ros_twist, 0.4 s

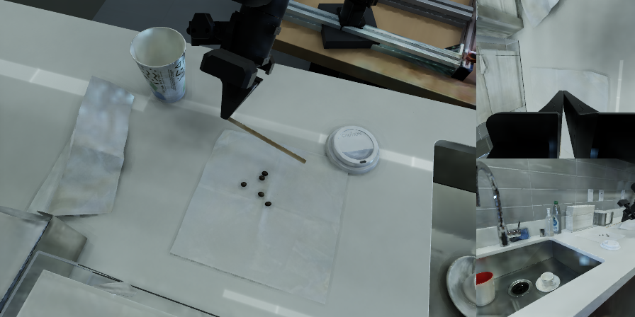R 424 -321 96, 56 -34 -75, -70 28 -65, 0. Camera 720 -320 516, -46 3 -89, 3 100 2

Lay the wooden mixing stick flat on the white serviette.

twist: {linear: {x: 0.034, y: 0.118, z: -0.088}, angular: {x: 0.42, y: 0.05, z: -0.38}}
gripper: {position: 0.000}
